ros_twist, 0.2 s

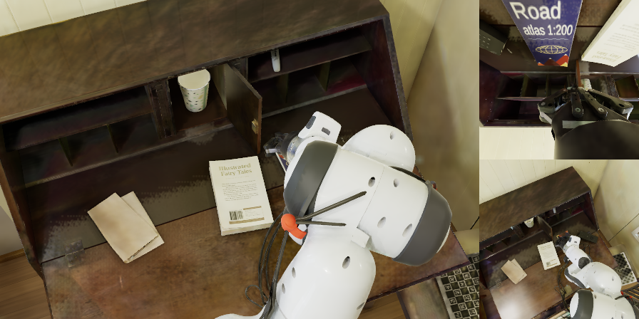R 563 -249 123, 77 3 -64, -4 100 0, 0. Camera -158 84 1198, 53 -17 -83, -32 -95 -1

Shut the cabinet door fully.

twist: {linear: {x: 0.104, y: 0.052, z: 0.000}, angular: {x: -0.01, y: 0.00, z: 0.02}}
gripper: {position: 0.000}
